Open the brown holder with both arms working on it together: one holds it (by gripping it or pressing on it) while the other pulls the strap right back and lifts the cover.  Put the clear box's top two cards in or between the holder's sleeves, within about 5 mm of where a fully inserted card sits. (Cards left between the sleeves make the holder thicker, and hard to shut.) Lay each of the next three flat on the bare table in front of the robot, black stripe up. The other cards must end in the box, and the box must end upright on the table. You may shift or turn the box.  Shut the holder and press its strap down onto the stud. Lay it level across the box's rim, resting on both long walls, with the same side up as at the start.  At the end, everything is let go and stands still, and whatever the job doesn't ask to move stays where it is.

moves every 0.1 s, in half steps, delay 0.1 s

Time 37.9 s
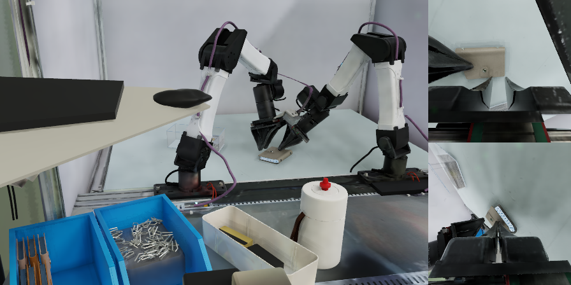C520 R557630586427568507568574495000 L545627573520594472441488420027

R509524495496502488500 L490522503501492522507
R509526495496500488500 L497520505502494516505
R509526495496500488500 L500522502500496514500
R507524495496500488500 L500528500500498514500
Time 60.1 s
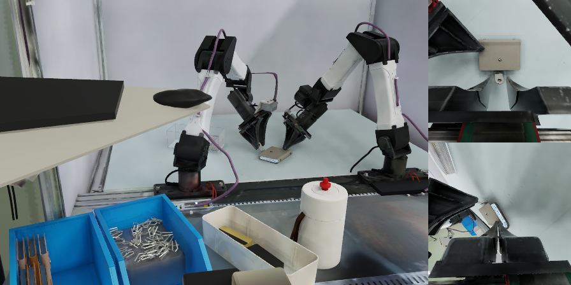C520 R561629587430571490570571512000 L544627586558570459442500419034

R509480493 L504478512472470516500
R509468493 L506480515468464519500
R516466484498516498500 L506496511460460520500
R521466475498532498500 L505510505455458521500
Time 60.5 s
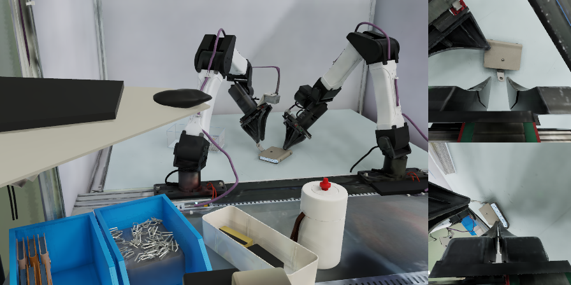C520 R562629587430571489570570511000 L545622588558571460453490412034

R526466468498548500500 L509516505453458521500
R521464475498556502500 L513512506453458521500
R508462485501560506500 L517510508454458519500
R497456496506562511500 L519510507454456519500
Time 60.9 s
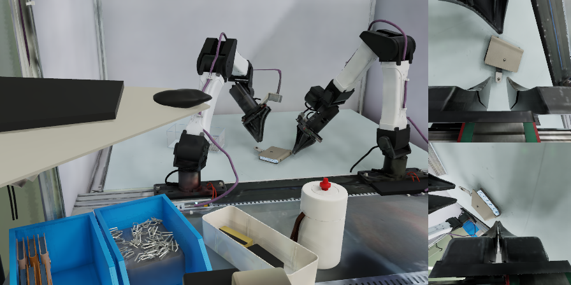C520 R569631579435576500576565496000 L544623589558570459473469409034

R491454505508562515500 L521512505452456517500
R490460512511564517500 L523512505452456517500
R486472516509566517500 L525510506452456515500
R485482520509564517500 L523510505454458515500
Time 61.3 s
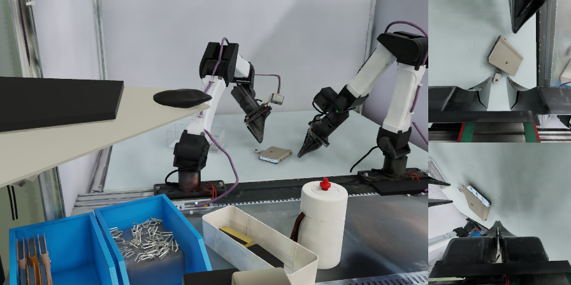C520 R573632574440578518574563478000 L545624591558570457495451413034

R480476527509550519500 L521506503463468509500
R475464536509536521500 L521506505463466509494
R479460535509524517500 L523506505461466510494
R480462529506516515500 L525510508457460512493
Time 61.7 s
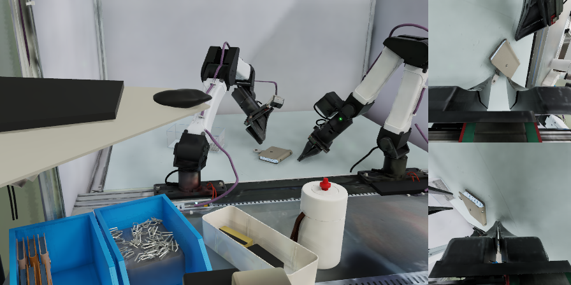C520 R573634573444577530568564465000 L546625591558568456514439422031

R479462521506510515500 L525512508455460513500
R478462517506506515500 L525512508454458515495
R480464515506504515500 L525510508454458515500
R483470511506502511500 L528510510455460513494
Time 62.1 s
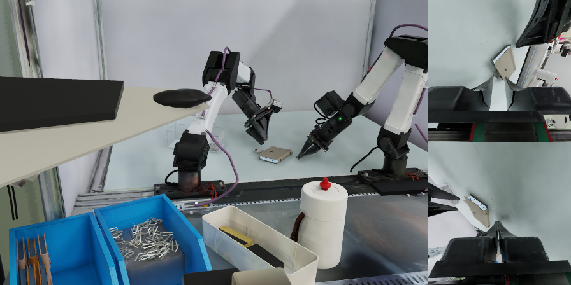C520 R572632575444575534565566462000 L548626593560567456534429438025

R489480506503500508500 L528510510457462512500
R492490501 L526510510465470509500
R496496501 L521508507474480504500
R496498501 L517506504482488499500
